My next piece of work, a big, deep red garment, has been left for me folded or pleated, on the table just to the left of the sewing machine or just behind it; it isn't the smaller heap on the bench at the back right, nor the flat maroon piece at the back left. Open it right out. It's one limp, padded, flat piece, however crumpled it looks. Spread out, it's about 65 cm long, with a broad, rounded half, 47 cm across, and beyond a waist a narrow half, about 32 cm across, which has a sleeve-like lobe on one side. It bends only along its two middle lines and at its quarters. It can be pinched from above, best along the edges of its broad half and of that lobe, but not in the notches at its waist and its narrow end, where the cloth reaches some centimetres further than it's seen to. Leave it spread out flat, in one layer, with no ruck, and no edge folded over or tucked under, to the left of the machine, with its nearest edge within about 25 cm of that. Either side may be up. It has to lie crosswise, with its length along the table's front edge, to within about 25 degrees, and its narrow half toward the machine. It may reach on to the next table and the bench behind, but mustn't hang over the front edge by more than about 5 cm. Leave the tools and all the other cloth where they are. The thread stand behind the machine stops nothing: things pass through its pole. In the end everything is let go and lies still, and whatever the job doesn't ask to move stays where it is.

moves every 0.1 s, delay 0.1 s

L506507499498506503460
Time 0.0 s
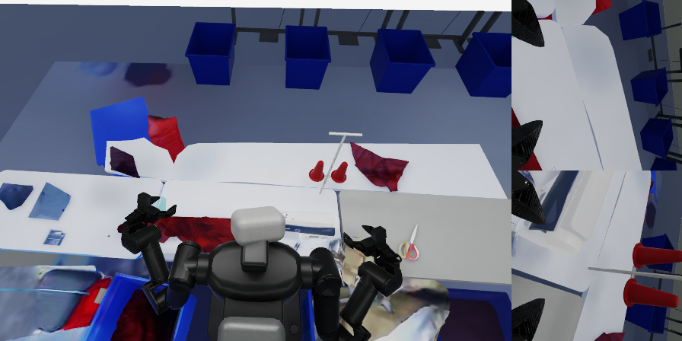C559 R617812362474558577594497534093e578795253 L396811396533557575591502458092e417803285

L512514499495512507460
L518522498492517510462
L520525498491520511479
L523528497490522512494
L523529496490523514500
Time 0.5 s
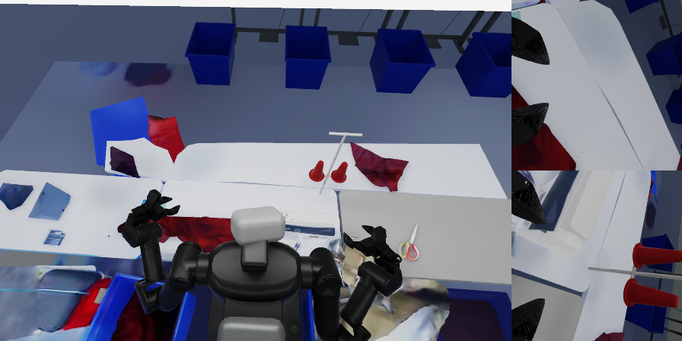C559 R617812362474558577594497534093e578795253 L405820395542571557574510433050e407797285

L525531496489525514500e464476506
L526533496489525514500e463474513
L525533496489526515500
L526532496489526515500
L524530496489525515500
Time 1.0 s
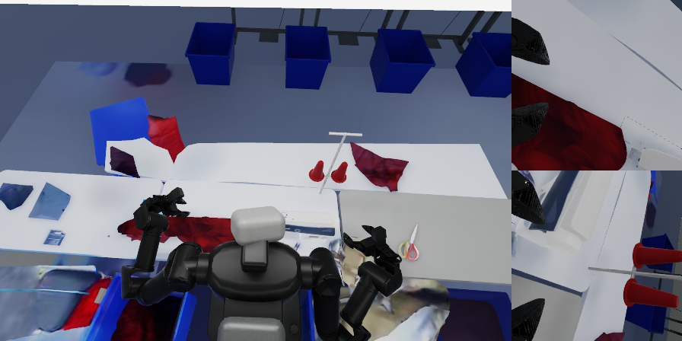C559 R617812362474558577594497534093e578795253 L416833394540587528539512409050e394788291

L524529496489525515500
L523530497491521513500
L523531498492518510500e496491534
L524535498494513506500e503499525
L521536499497508505500
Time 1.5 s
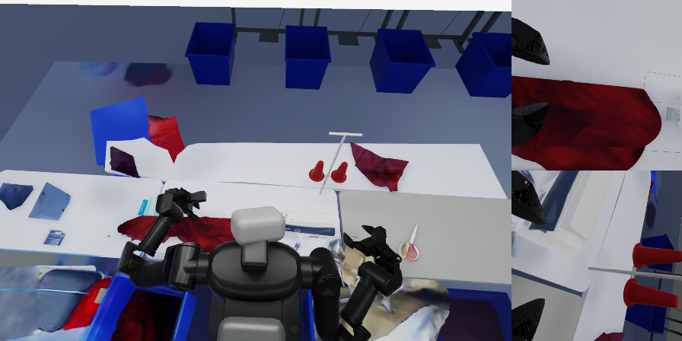C559 R617812362474558577594497534093e578795253 L428850392524597502501502400050e389782308

L514523498498504502500
L507508498
hold
hold
hold
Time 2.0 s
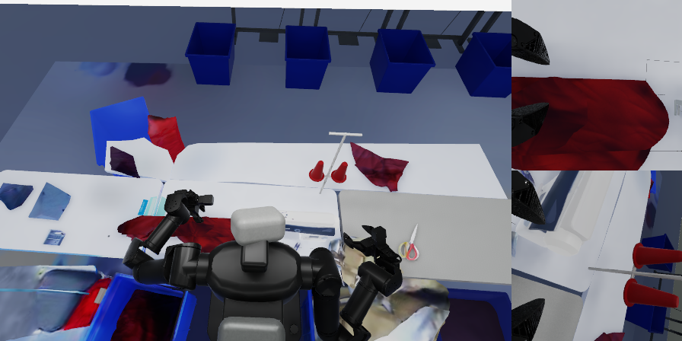C559 R617812362474558577594497534093e578795253 L432856392522597500497500400050e391784311

L501502500
L501504501
L502505501
L501505502
L501504502
L501504501
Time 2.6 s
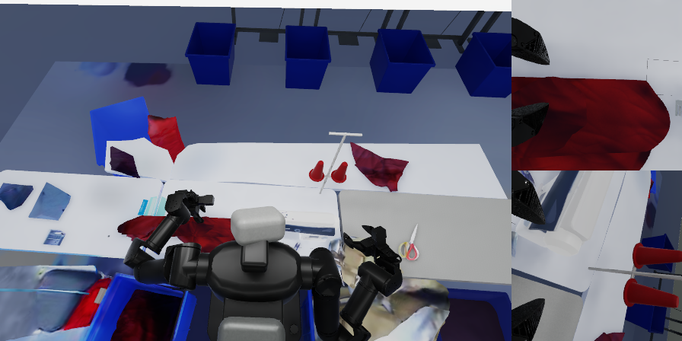C559 R617812362474558577594497534093e578795253 L432857392522597499497500400050e392784312

L501505501
L501505501
L501505501e498497503
L501503502e497497503
L498503500
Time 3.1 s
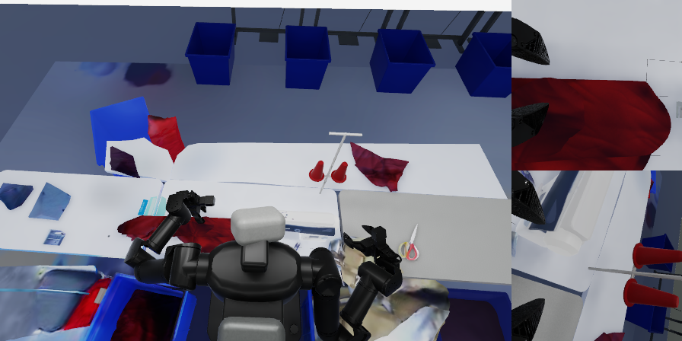C559 R617812362474558577594497534093e578795253 L433860392523597499497500400050e392785312

L499504500
L499505500
L500506500
L500506500
L500506500
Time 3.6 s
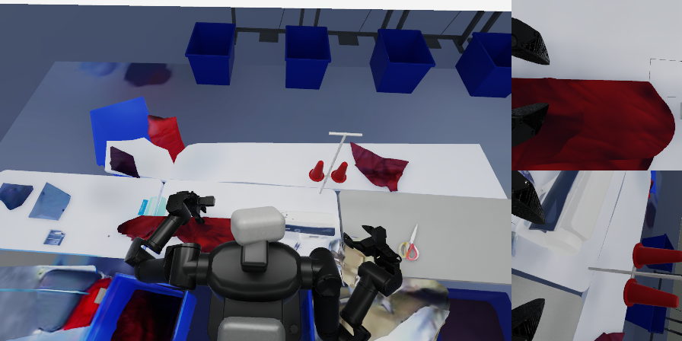C559 R617812362474558577594497534093e578795253 L433861393522597499497500400050e392784312

L500506500
L500506499
L500500500
hold
hold
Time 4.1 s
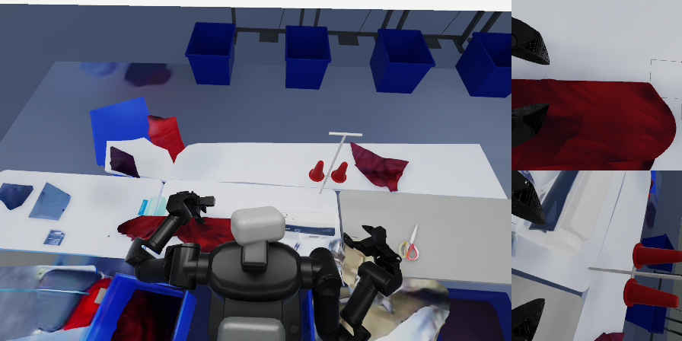C559 R617812362474558577594497534093e578795253 L433862393523597500497500400051e393785313

hold
hold
L500501500500500500460
L500501500500500500460
L500501501500500500460
L499502500500500500474
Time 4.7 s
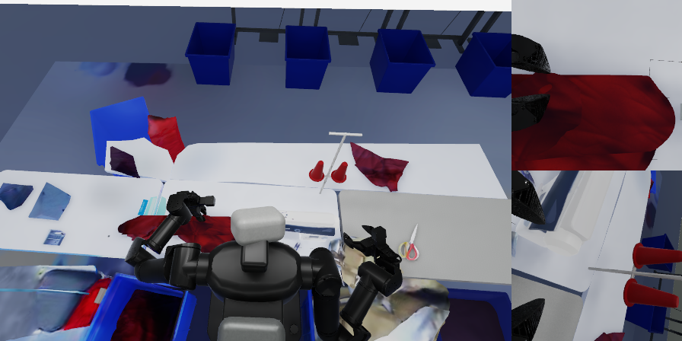C559 R617812362474558577594497534093e578795253 L433861394523597500497501400021e393785313

L500504496499500500485
L500502497500500500490
L500502498500500500490
L500502498499500500490
L500502498
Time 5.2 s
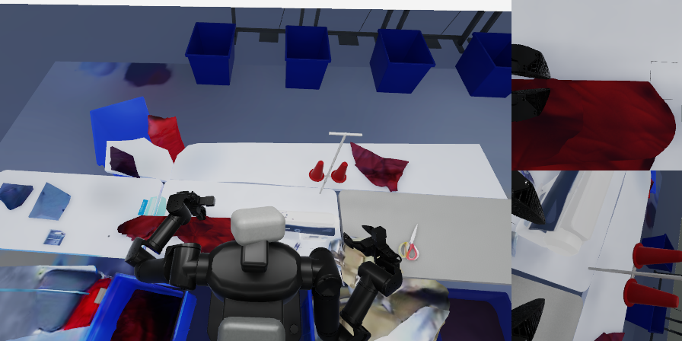C559 R617812362474558577594497534093e578795253 L433862394522597500497501400011e393785313

L500502498
L500502498
L500502498
L500502498
L500502498
L500502498
L500502498
L498498504499497500490
L495494510499493500490
L492492517500491500490
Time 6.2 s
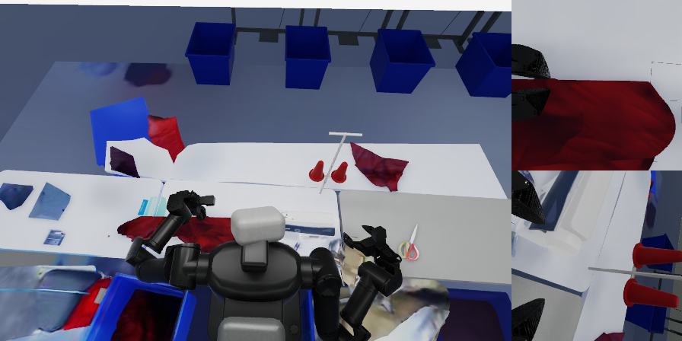C559 R617812362474558577594497534093e578795253 L432862394522597500500500400011e393785314

L491491521501490500490
L489492524501489500490
L489494526501488500490
L488496528501487500490
L489497528501486500490
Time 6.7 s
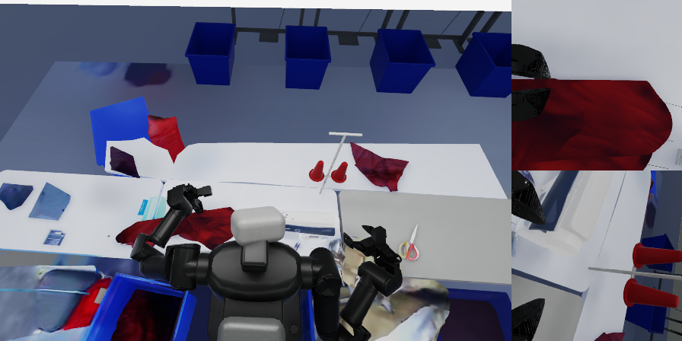C559 R617812362474558577594497534093e578795253 L427859405522598504521499402011e398787320

L488498528501485500490
L488498530501485499490
L486498531501484500490
L485497531501483500490
L486497531501482500490
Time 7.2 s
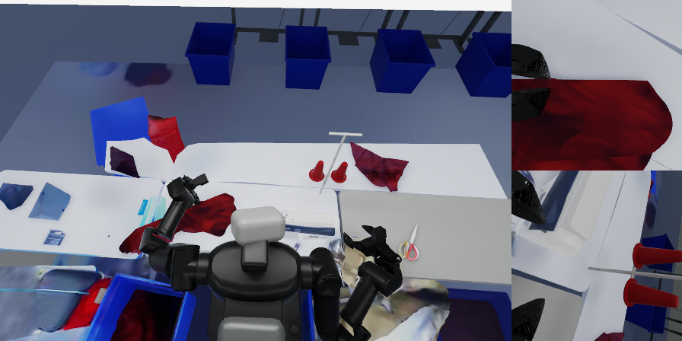C559 R617812362474558577594497534093e578795253 L421859418519598510547499412011e405787330

L485498531501481500490
L485498529501481500490
L485497528501481500490
L484497526501480500490
L484497525501479499490
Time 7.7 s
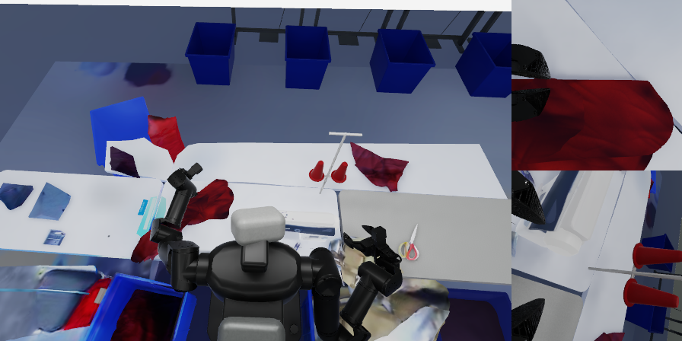C559 R617812362474558577594497534093e578795253 L413860432514598516574501433011e414785342

L484497521500479499490
L483496519500479499490
L482497516501479500490
L481497513501478500490
L481498508500478499490
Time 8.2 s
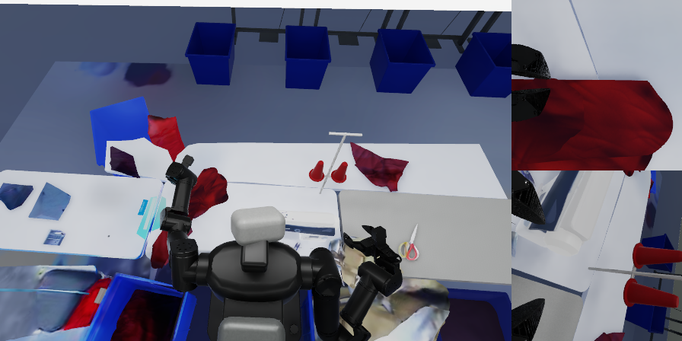C559 R617812362474558577594497534093e578795253 L404860439507598520592502461011e422778353

L480497505500478498490
L477497500501477498490
L475497497501477498490
L473498492501478498490
L473497489501478498490
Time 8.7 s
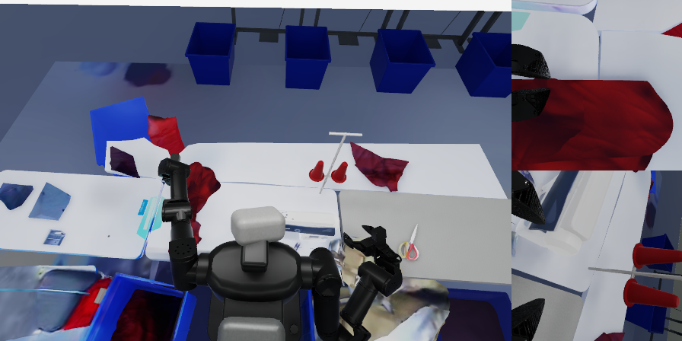C559 R617812362474558577594497534093e578795253 L391860439499598521600502499011e424767361

L469498484500477499490
L468498483500477499490e483490497
L469498481501477498490
L466498479501478499490e487507490
L466499478501478500490
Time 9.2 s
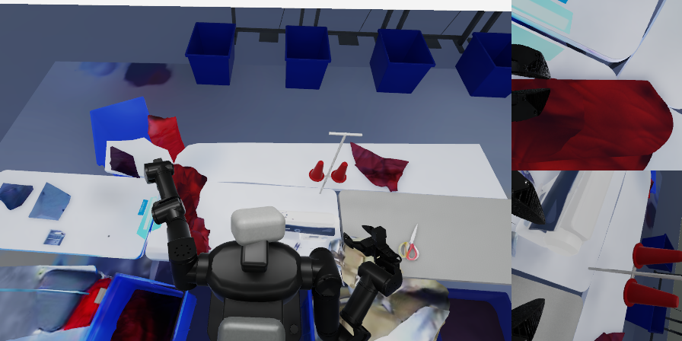C559 R617812362474558577594497534093e578795253 L373859429489598518592502540011e416762360

L471499479502478499490
L473499480502478499490
L474499480501478499490
L480500482502479498490
L481499485503480498490
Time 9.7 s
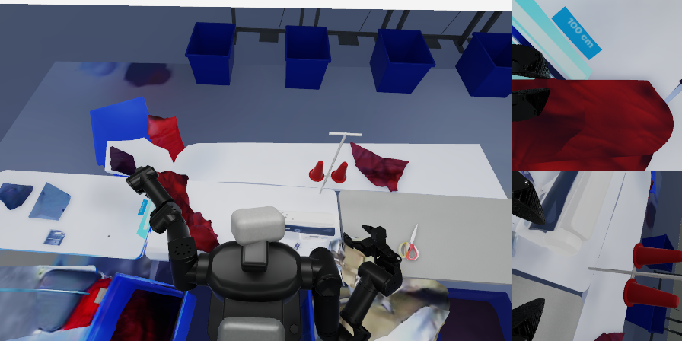C559 R617812362474558577594497534093e578795253 L360859419483598513573503568011e413766357

L482499485502480499490
L484499486501480499490
L487499489502481499490
L489499490502482499490
L490499490501483500490e506496506
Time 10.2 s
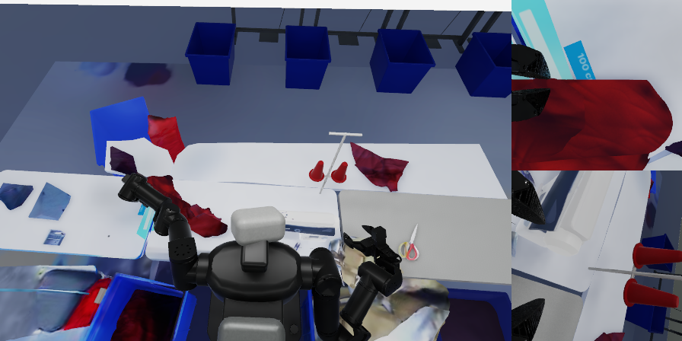C559 R617812362474558577594497534093e578795253 L351859410480598507544502590011e413767356

L490499491501483500490
L494499494502484499490
L495500494502485499490
L494499493501486500490
L494499493501487500490
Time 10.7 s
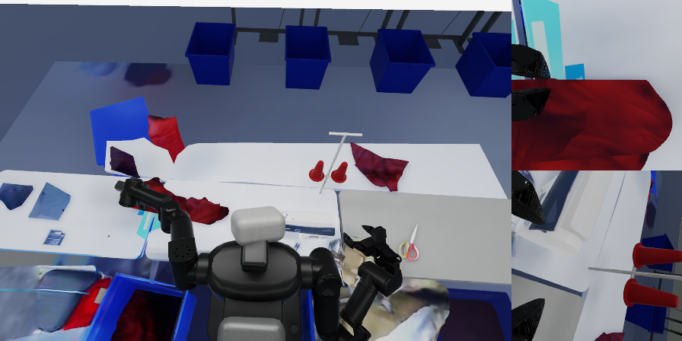C559 R617812362474558577594497534093e578795253 L346859405478597502519503598011e415766358

L495499494501488499490
L495499495501488499490
L495499496502490500490
L495499496501491500490
L498500497500494500490
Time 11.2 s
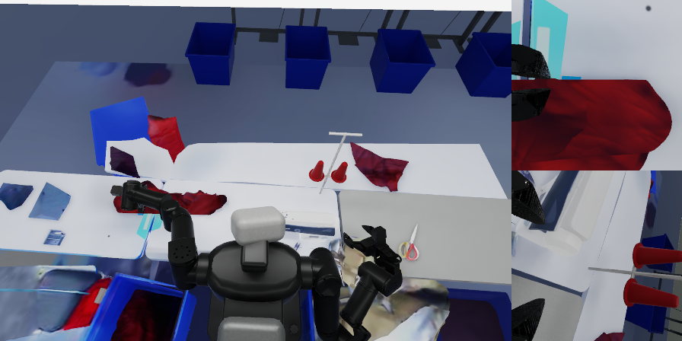C559 R617812362474558577594497534093e578795253 L344859402478597499503502600011e416765359

hold
hold
hold
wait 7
L499491503
L499483505
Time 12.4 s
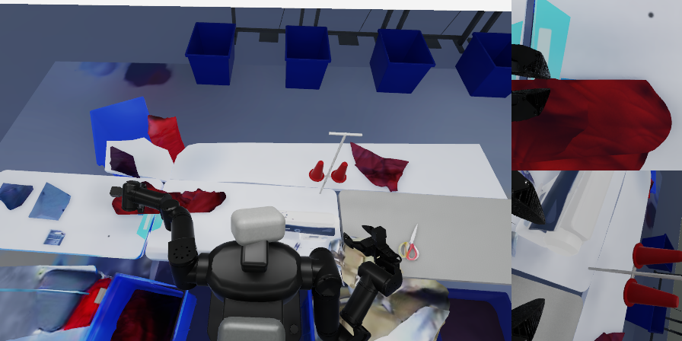C559 R617812362474558577594497534093e578795253 L343858402478598498499502600011e416763360

L499474509
L499470510
L499464514
L498460515
L498456512
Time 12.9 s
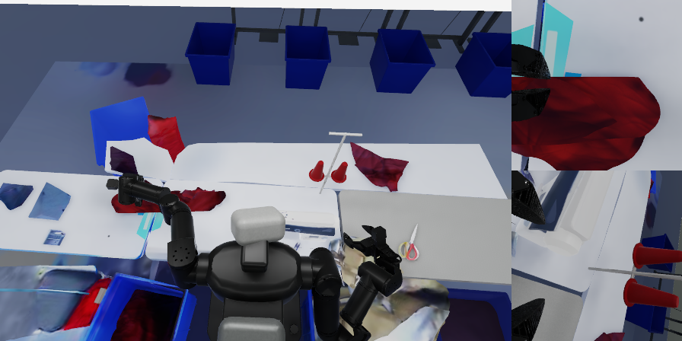C559 R617812362474558577594497534093e578795253 L344845407478598498499502600011e417757363

L497453506
L498454491
L499455480
L499464467
L499472461
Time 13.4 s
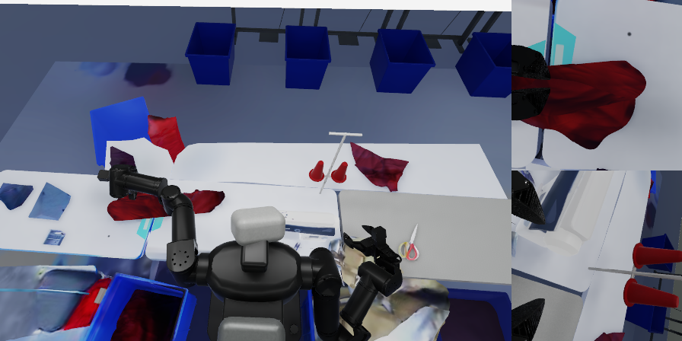C559 R617812362474558577594497534093e578795253 L344824404479598498500502600009e421747367

L499486456
L499495455
L500503457
L501503466
L502505475
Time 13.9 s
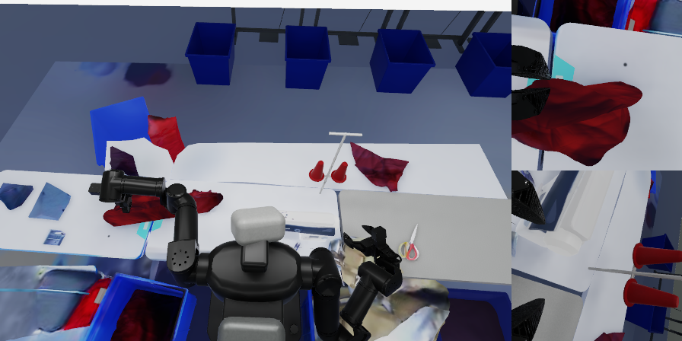C559 R617812362474558577594497534093e578795253 L344820384478598498499502600009e425746368

L502506478
L501504486
L500502494
L500501498
L500500497
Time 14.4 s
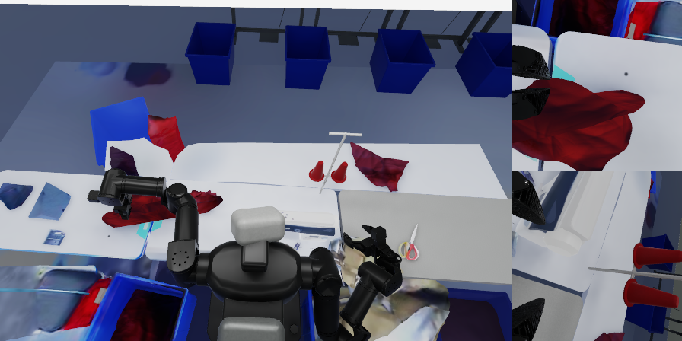C559 R617812362474558577594497534093e578795253 L344822377478598499499501600009e426746368

L500500498
L500500498
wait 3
L500497494497500500492
L501493490494500500491
L501489487492501500492
L501488486491501499491e501478503
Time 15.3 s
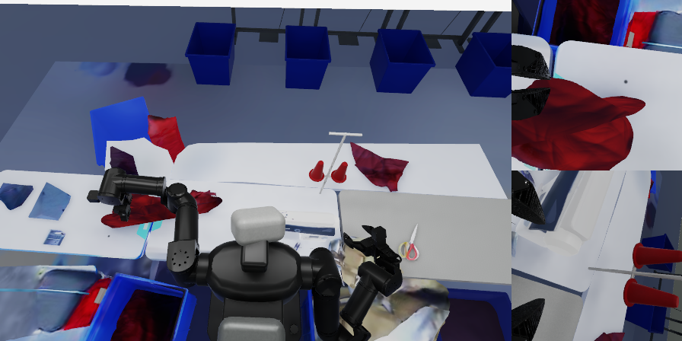C559 R617812362474558577594497534093e578795253 L344820373478597492499508600009e426745369

L501488484489501499492e501475503
L503489486489501499492
L503494482491501500491
L502498478495501500491
L501504473496501500491e503503501
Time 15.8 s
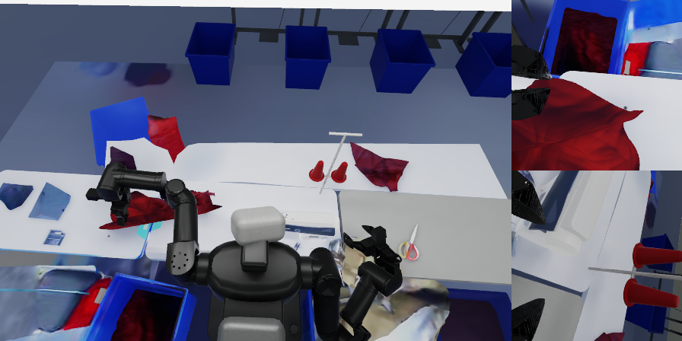C559 R617812362474558577594497534093e578795253 L345816362478594475501526596009e426740369

L500509470497501501491e504501501
L503517474499501500491
L505521473498500499491
L503525472
L502526473498501500491e503505500
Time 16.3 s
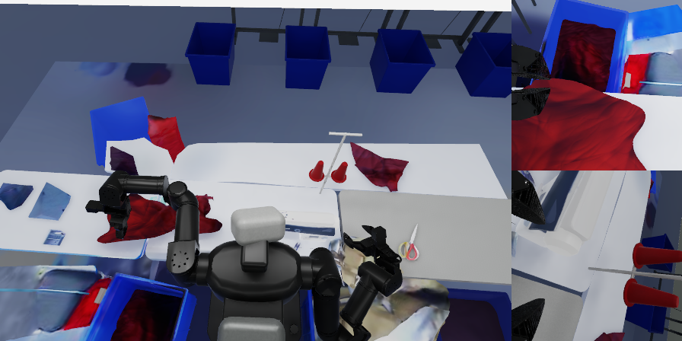C559 R617812362474558577594497534093e578795253 L345823348478593471502530595009e427745369

L502528475502501500491e503502500
L505531481507500499491
L504532481508501499491
L501532479507502499491
L501533482507503499491
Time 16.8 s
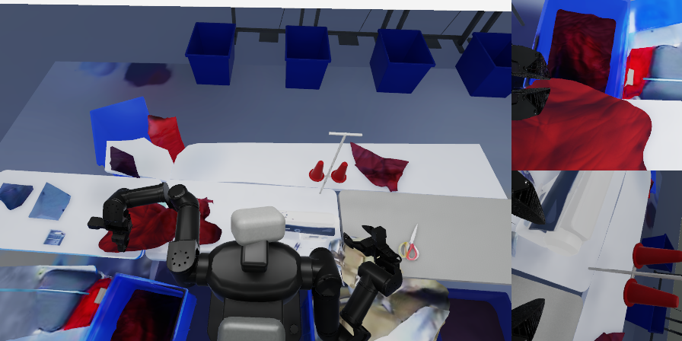C559 R617812362474558577594497534093e578795253 L344836339477595479505523597009e428750368

L500534484507503500491
L500534490507502500491
L499534493507502499491
L498532500505503499491
L498531505503503499491
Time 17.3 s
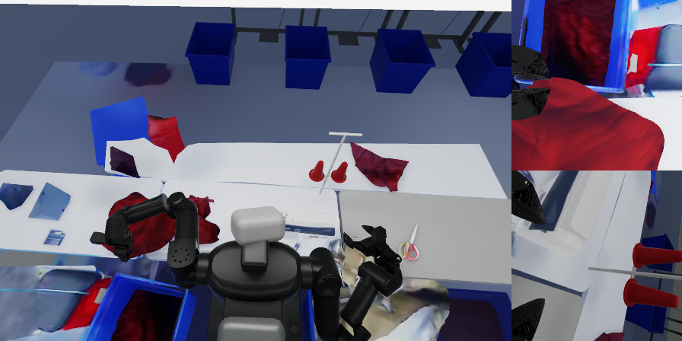C559 R617812362474558577594497534093e578795253 L343854333477597492511511599009e425760364

L498527512503503499491
L497523513502503499491
L497518515502503500491
L498515517502502500491e496496500
L499511516e495494501
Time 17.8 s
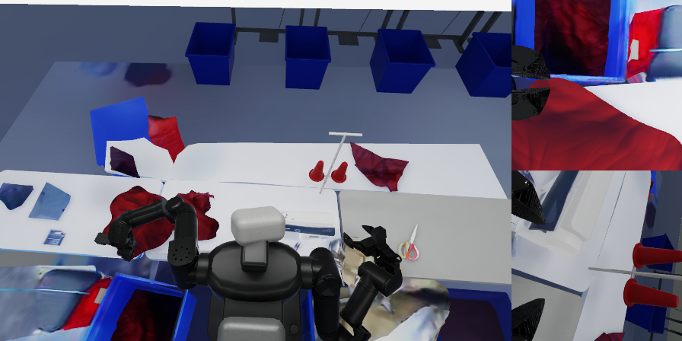C559 R617812362474558577594497534093e578795253 L341863338477597495515509598009e423764362

L499509517503501499491
L500505511
L500502505
L500501503
L500501502
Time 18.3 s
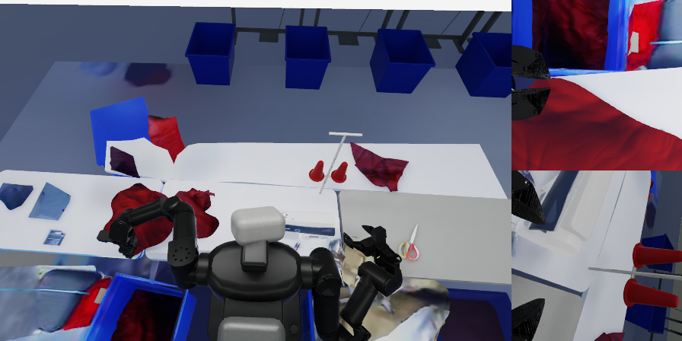C559 R617812362474558577594497534093e578795253 L341866342477597497517507598009e421762362

L500501502
L500501502
hold
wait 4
L500500500500500500540
L500500500500500500540
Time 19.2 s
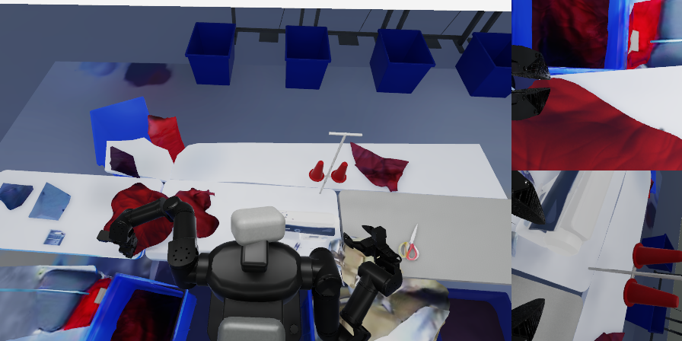C559 R617812362474558577594497534093e578795253 L341866343478597498517506598014e421762362

L500500500500500500540
L500500499500500500527
L500500500500500500515
L500500499500500500508
L500499499
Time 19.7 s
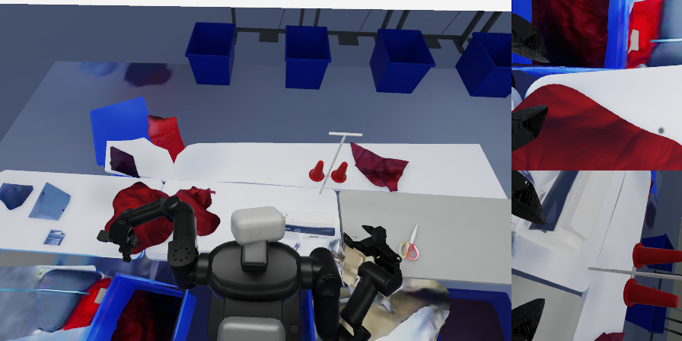C559 R617812362474558577594497534093e578795253 L341866343478597498517506598059e421763362

L501500499
L500500500
L500500500
L500499500
L500498500
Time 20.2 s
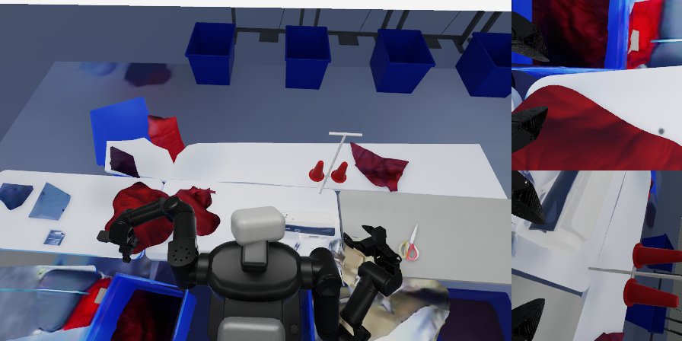C559 R617812362474558577594497534093e578795253 L341866343478597498517506598060e421762362

L500489499
L500480499
L499465497499500501500
L500454495498500501500
L499446493498500501500
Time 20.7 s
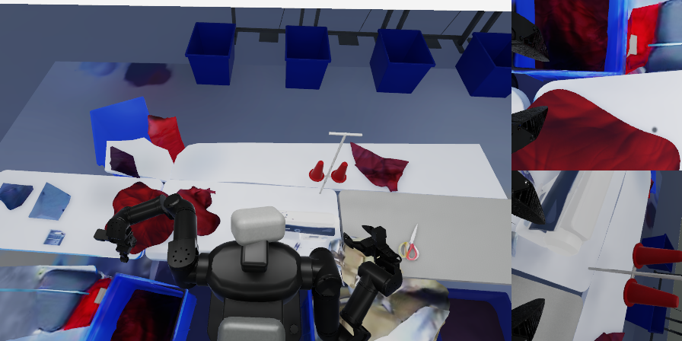C559 R617812362474558577594497534093e578795253 L341854340478597496517508598060e423757365

L498444492498500501500
L498449491498500501500
L498454492498500501500
L499468495
L499479498
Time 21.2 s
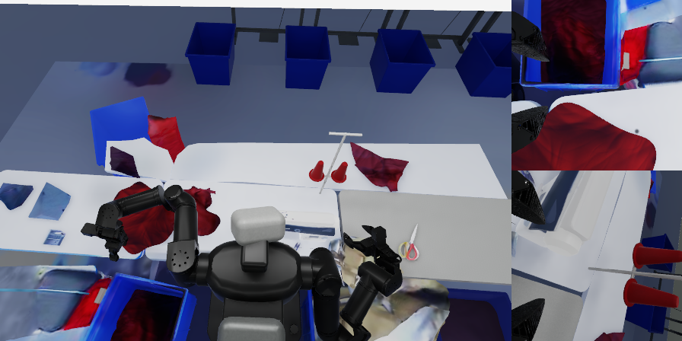C559 R617812362474558577594497534093e578795253 L341833336477597492518512598060e425748368

L500490499
L499496500
hold
hold
hold
